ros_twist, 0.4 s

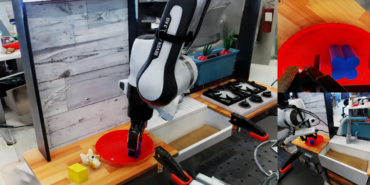R 557 68 30, 8 8 -99, -68 73 1, 70. Camera -52 464 543, 76 -51 -41, -56 -83 0

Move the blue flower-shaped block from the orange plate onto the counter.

twist: {linear: {x: 0.001, y: 0.000, z: -0.001}, angular: {x: -0.01, y: -0.02, z: 0.01}}
gripper: {position: 0.016}
